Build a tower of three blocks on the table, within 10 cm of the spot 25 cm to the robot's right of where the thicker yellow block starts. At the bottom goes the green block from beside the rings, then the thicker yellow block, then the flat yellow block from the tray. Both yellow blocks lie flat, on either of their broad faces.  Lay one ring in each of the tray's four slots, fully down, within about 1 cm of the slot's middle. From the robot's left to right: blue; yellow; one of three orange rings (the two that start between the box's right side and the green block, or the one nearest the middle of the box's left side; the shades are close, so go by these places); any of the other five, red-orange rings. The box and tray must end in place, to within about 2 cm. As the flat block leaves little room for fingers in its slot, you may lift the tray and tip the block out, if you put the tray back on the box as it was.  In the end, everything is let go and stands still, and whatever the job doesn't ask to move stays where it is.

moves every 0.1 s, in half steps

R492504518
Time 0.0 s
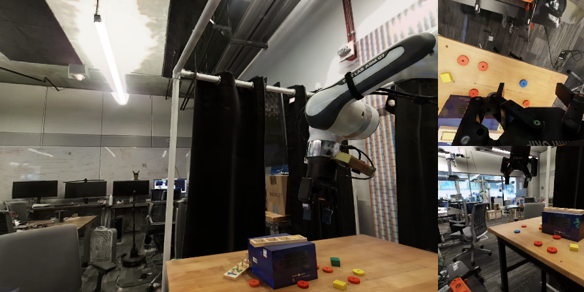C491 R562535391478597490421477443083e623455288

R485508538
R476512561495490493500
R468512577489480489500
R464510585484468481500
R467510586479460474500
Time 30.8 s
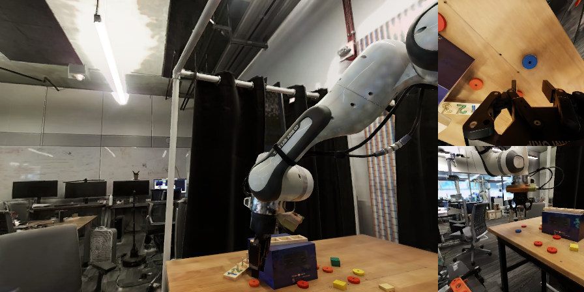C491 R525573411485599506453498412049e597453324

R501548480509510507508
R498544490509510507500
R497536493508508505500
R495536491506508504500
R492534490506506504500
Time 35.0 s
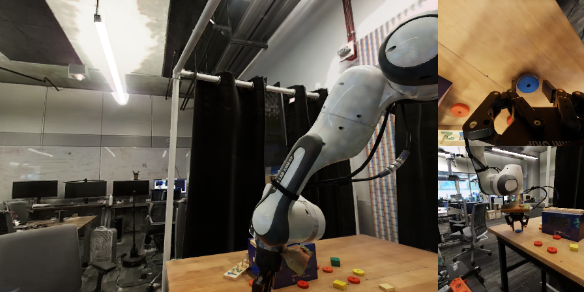C491 R525593407482598511449500414045e590455330

hold
hold
R502500499500500500460
R499500498500500500460
R499500498500500500460
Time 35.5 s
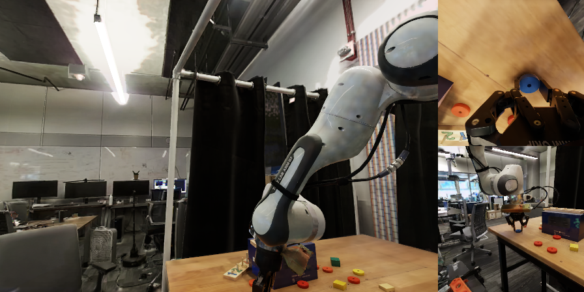C491 R525593408482598511449500414036e589456330

R499500498499500498465
R501500497499500498465
R502500499499500498465
hold
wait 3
R504480505
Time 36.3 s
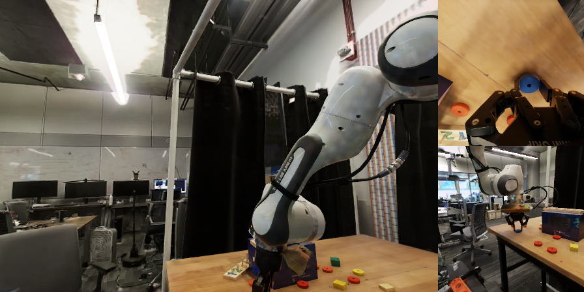C491 R525593407482598511450500414036e590455330

R504458511
R510424531497504499490
R517394545497504497490
R522370556495504493490
R526360561495506491490
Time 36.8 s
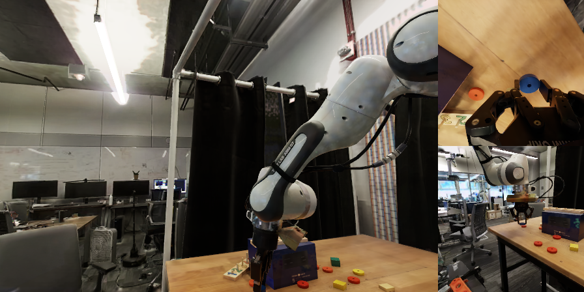C491 R526580415486599508450500413036e593454328

R524356562494506490490
R522358562493506488490
R520378563493504488490
R516398564494504490490
R516434573495504491490
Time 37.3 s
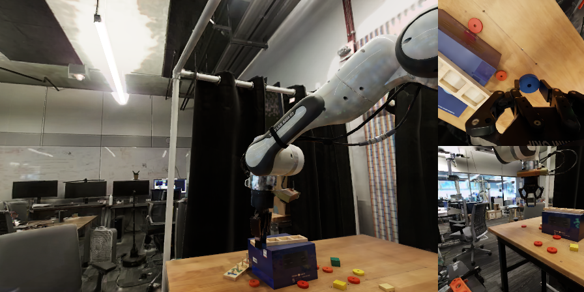C491 R532555427493600505448500414036e596454327

R515462582495504491490
R515488593494502490490
R512504598494500490490
R504510576495498491490
R501512568495496493490
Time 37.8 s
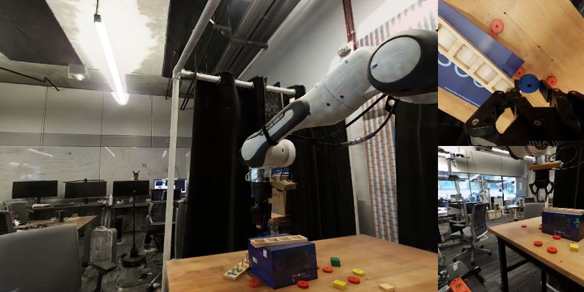C491 R536551441498600502445501417036e592457336

R500512560496496495490
R498506550497496497490
R499508548
R499510541
R497512536
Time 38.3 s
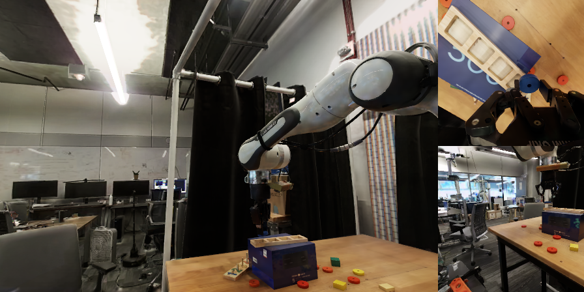C491 R538553449501600501445501417036e588460343

R496514527
R493514522
R493514520
R491510514
R490512513499496503490
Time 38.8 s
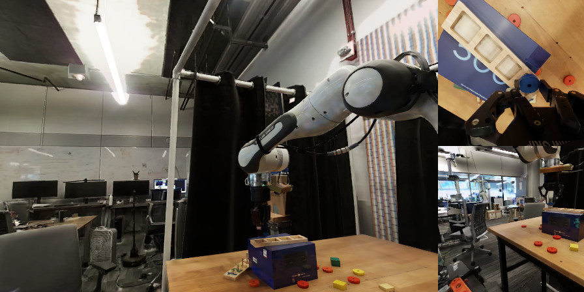C491 R539555453502600501445502417036e587462346

R488516509499496503490
R490514506499496503490
R490512506500496504490
R490506506500496504490
R490504506500496504490
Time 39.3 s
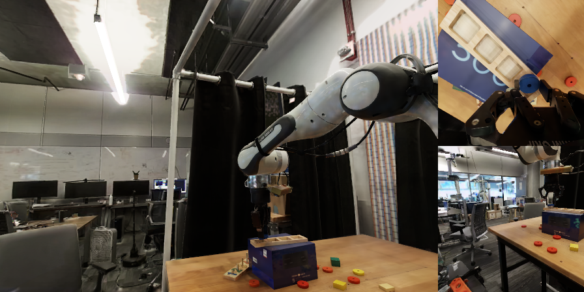C491 R539557453502600500445501417036e586463347

R488502507500496504490
R487504505500496504490
R489504504500496504490
R491504504
R494502502
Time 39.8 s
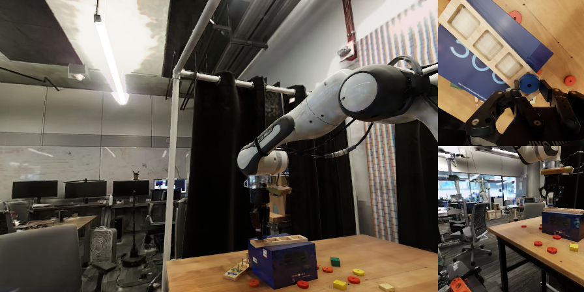C491 R538557454501600500446500416036e586463347

R496500501
hold
hold
hold
hold
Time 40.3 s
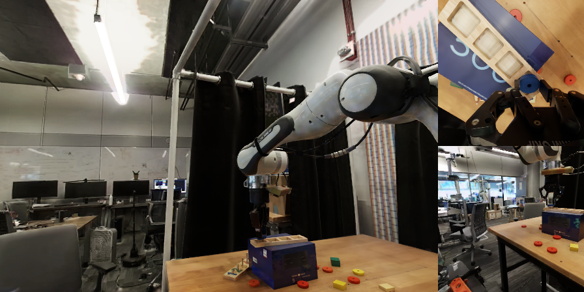C491 R537557454500600500447500415036e585463347

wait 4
R498506501
R497512503
R496512501
R496514501
R496514501
R497512503
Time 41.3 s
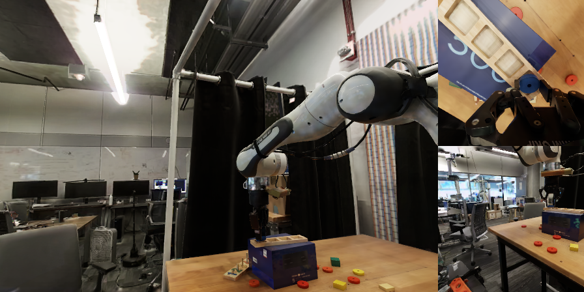C491 R537559455500600500447500415036e585464348

R495510504
R493508505
R493506503
R493506505
R495508504
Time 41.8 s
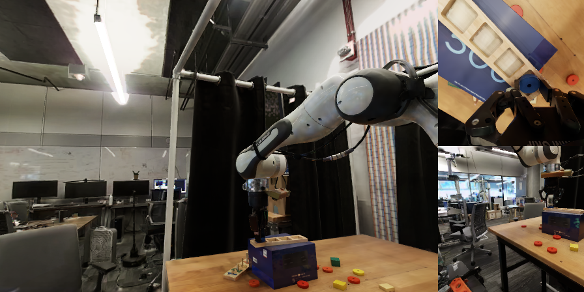C491 R536560455500600500447500415036e584464348

R495506504
R497504503
R497502503
R497502503
R497502503
R497502503
R497502503
hold
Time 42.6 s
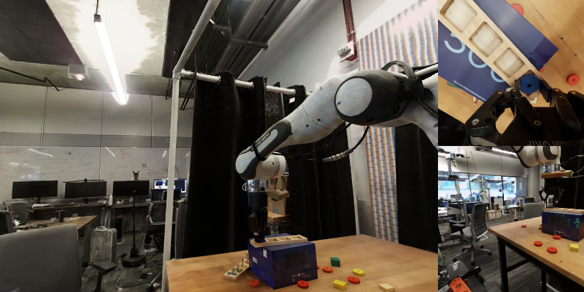C491 R536561455500600500447500415036e584465349

hold
hold
hold
hold
hold
R501500497500500500514
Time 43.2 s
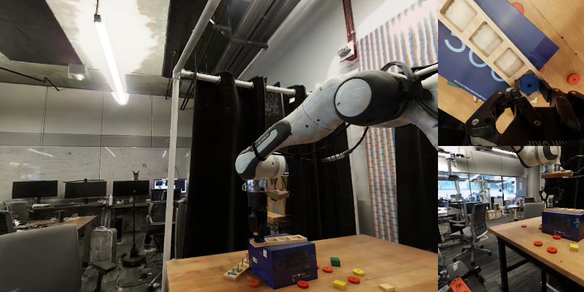C491 R536561456500600500447501415036e584465349

R501500497500500500514
R501500497500500500514
R499500498500500500509
R516484498
R532470498
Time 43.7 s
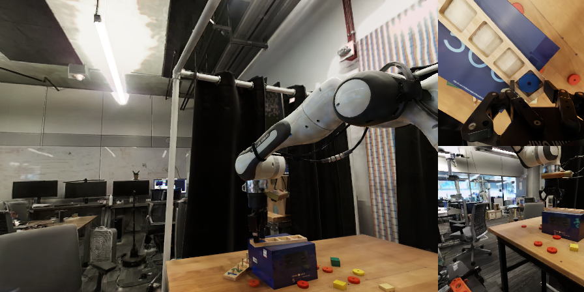C491 R536561456500600500447500415050e584465349

R559466498
R584462495501500502500
R601466491
R610472481500498504500
R609480472500496506500
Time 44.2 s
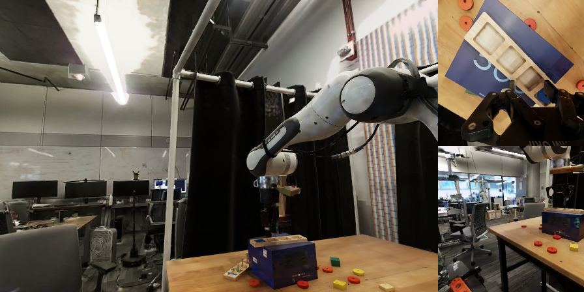C491 R550557459500600501445501417050e589463348

R606484469503496507500
R602488471504496509500
R599490472505496509500
R597492473505496509500
R597494473505496509500
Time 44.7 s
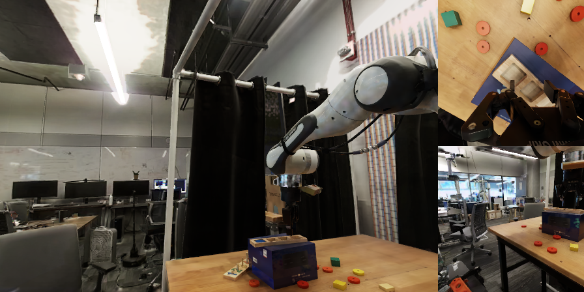C491 R569557459497600503444500417050e595459344

R595498474506496510500
R596500476506494510500
R594506476506494510500
R592510477505496509500
R586522479505496509500
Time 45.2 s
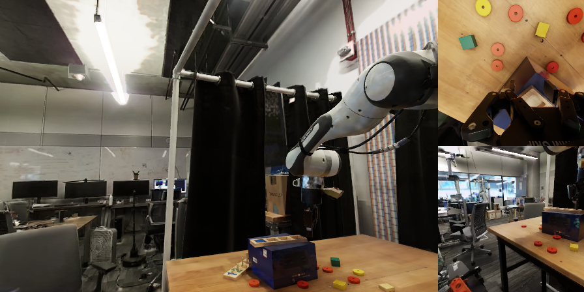C491 R587560459493600505444500417050e600458342

R582530483507496508500
R578538485507496508500
R575544488507496508500
R574548493507496508500
R574552497507496508500
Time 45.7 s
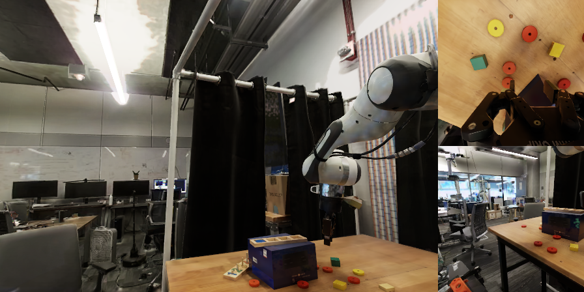C491 R602567459488599508443500418050e603458343

R575556499507496506500
R575558501505496507500
R576558503505496507500
R574556503507494506500
R553538503506494504500
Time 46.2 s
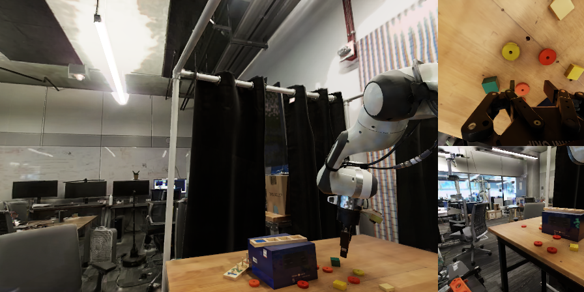C491 R616579459484598510443499418050e605461349

R546534502505496502500
R538528504504496500500
R532522505504496500500
R532522505504496500500
R530520505504496500500
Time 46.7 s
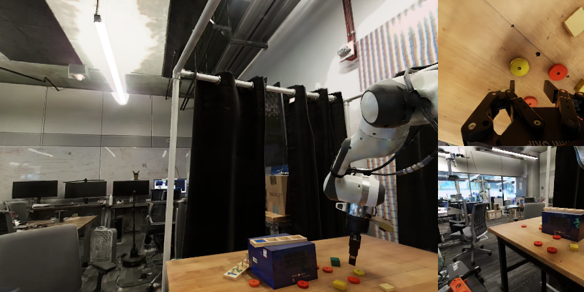C491 R622585460483598511443499418050e606463353

R526516505
R522514507
R517512506
R516512507
R513508506
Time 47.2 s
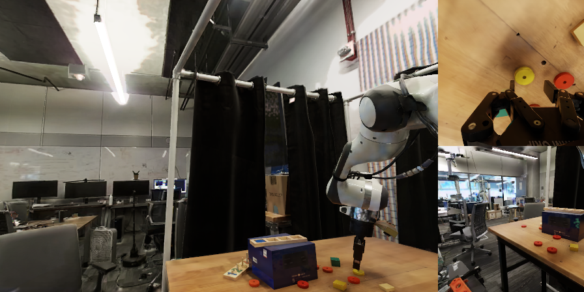C491 R626588460483598511443499418050e607464355

R510508505
R510510505
R508508505
R506504504
R504500505
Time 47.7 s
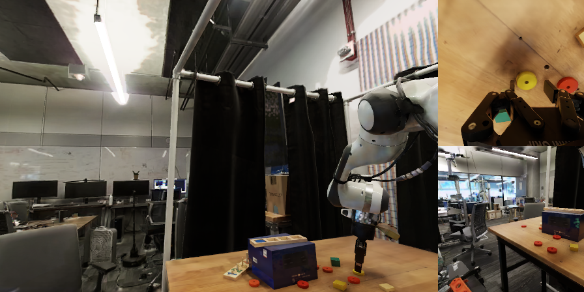C491 R627591460483598511443499418050e607465356

R504496505
R502494506
R503494503
R503496503
R502496499
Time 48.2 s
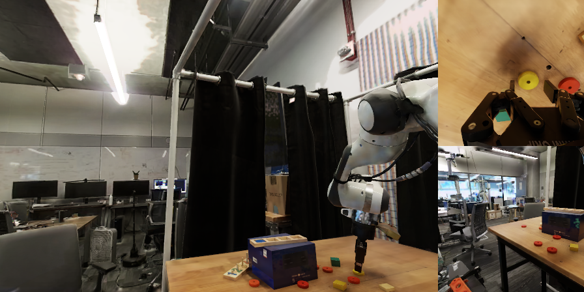C491 R627591460483598512444500417050e607466356

hold
hold
R497496499
R497496499
R499496498
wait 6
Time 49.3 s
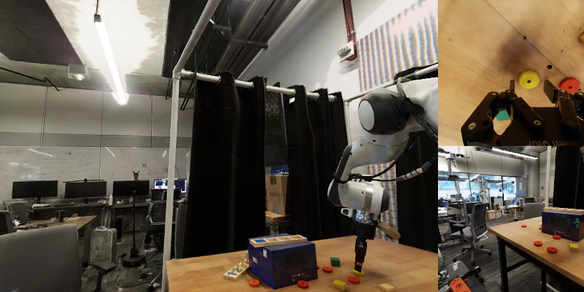C491 R627590461483598512445501417050e607465356

hold
R499500496
R499502496
R499502496
R499502496
R499502496
R499502496
R500508496
R500512496
R500514496
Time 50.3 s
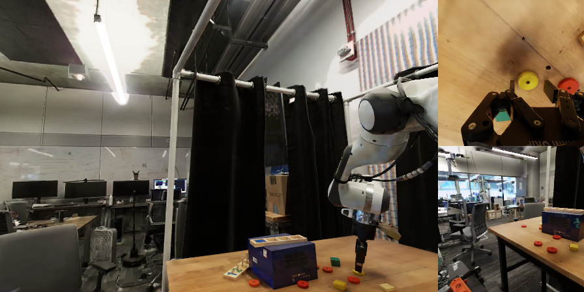C491 R627591460482598512445500417050e607465356

R502516499
R503514501
R504512505
R503510507
R503508507
R503508507501498497495
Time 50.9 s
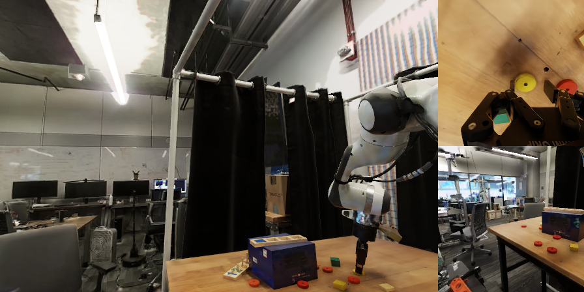C491 R627592459482598511444499417050e607465356

R505508507501498497495
R505508507
R505508507
R504508505
R502506506
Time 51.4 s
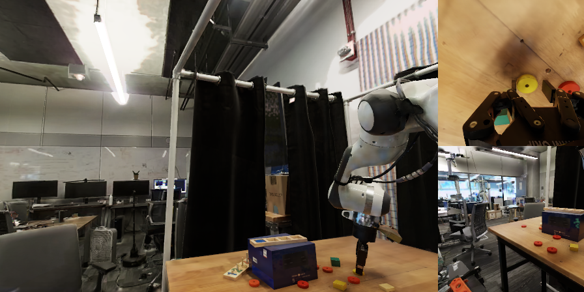C491 R627593459483598512445500417045e607466357

R501502504
R501498504
R500496506
R500496506
R501498504498500501460
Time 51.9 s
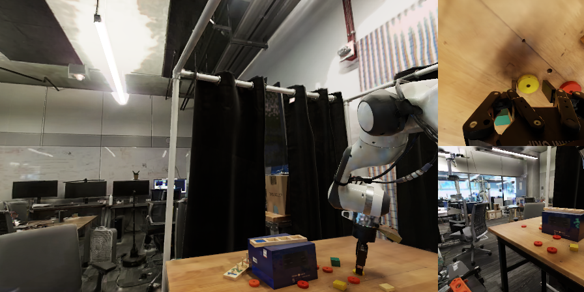C491 R627592460483598512445501417044e607466357

R500500500498500501460
R499502498498500501460
R499502496498500501465
R499502496498500501465
R499502496498500501465
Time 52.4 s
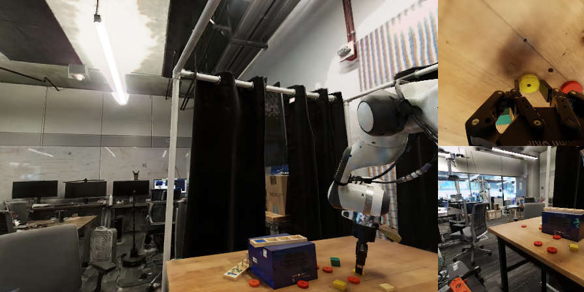C491 R627592460483598512445501417036e607466357

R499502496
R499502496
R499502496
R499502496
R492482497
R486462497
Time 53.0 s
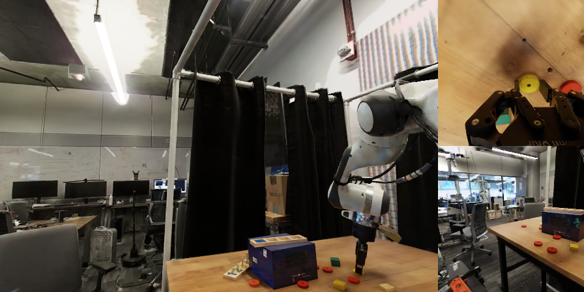C491 R627592460482598511445500416036e607466357

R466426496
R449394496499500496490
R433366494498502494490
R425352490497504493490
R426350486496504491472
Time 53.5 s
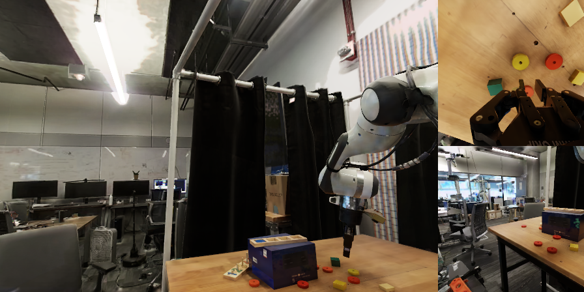C491 R617576461484598508447499415017e606462351

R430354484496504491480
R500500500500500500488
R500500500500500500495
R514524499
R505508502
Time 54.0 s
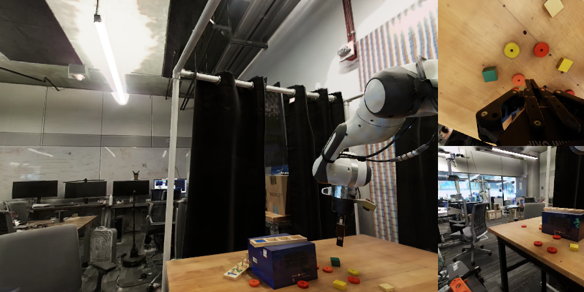C491 R612569460485599505447497415000e605460347

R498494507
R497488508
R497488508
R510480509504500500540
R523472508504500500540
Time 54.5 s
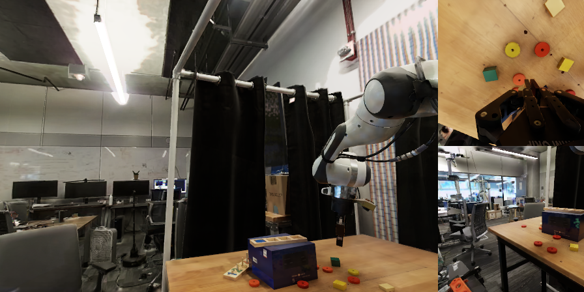C491 R613568461486599506447497415007e605460347

R539494506506500500540
R551518504505498502540
R543546500506498504533
R535566501508500505525
R522558502508500503517
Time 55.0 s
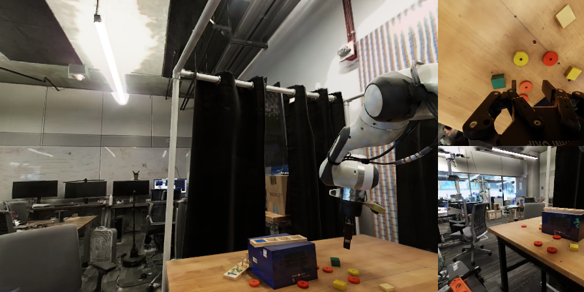C491 R620572462484598508448499415049e606461349

R513558501507500502508
R507550502507500502500
R503538501507500502500
R504534500507500502500
R506530500505500502500
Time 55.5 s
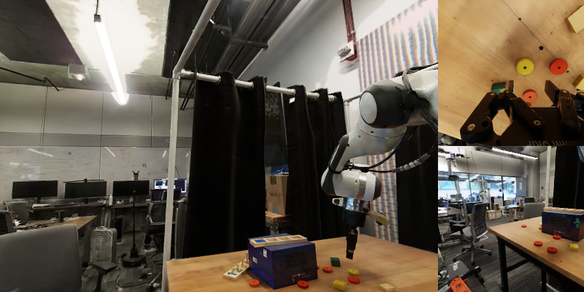C491 R621580462483598510448500415053e606463352

R506528500
R506526500
R506524500
R504524500
R504524500
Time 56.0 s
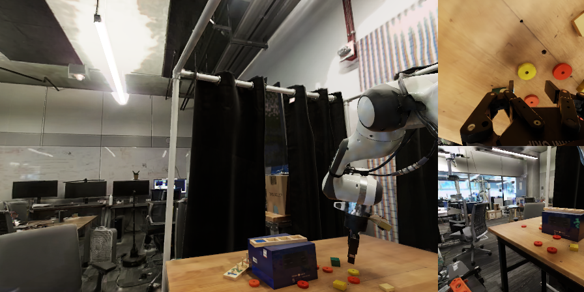C491 R622584462482598510448500414053e606464354

R504524499
R502518499
R502512499
R502508499
R502506499
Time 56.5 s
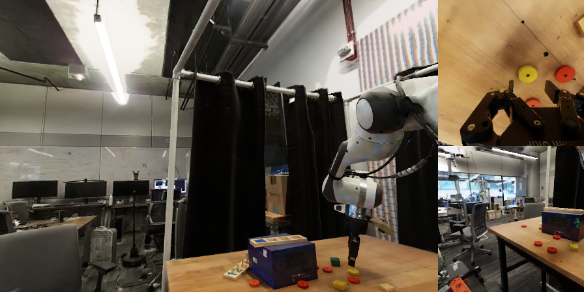C491 R622586462483598510448500414053e605465356

R502504499
R501504497
R500502496
hold
R499498498
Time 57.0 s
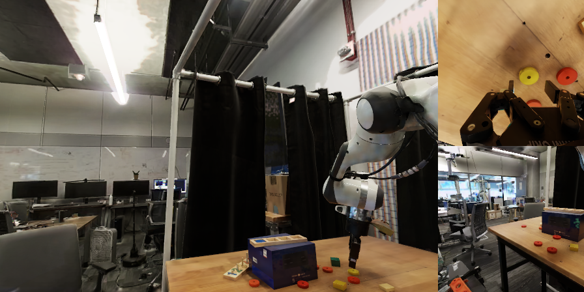C491 R623588462483598512448501415053e606465356

R497496499
R497494499
R499494498
R499494498
R499496498
R499496498
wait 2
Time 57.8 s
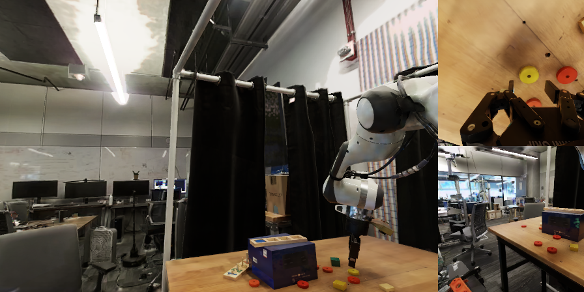C491 R623587462482598512448501415053e606465355

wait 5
R500510496
R503520492
R503526492498502501500
R503530497
R503528503
R503530507
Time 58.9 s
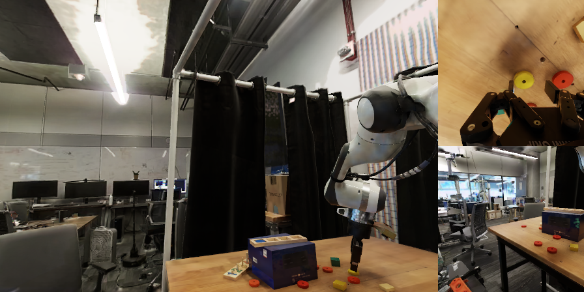C491 R622590460481598511447499415053e606465355

R504526511
R504522511
R505518513
R505516513
R507516512501500497492
